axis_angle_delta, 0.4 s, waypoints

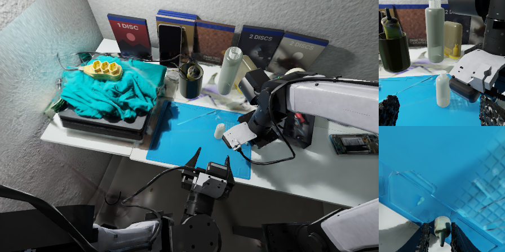R 272 -206 20, -1 -1 -100, 90 44 -1, 21. L 191 -72 117, 94 -33 -6, -34 -94 -2, 69. Camera 48 -1 549, 47 -3 -88, -4 -100 2

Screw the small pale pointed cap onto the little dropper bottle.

right position: 0.2 0.1 0.0; rotation: 0.40 -0.91 0.07 0.4; gripper: 0.0
left position: 0.0 0.0 0.0; gripper: 7.0
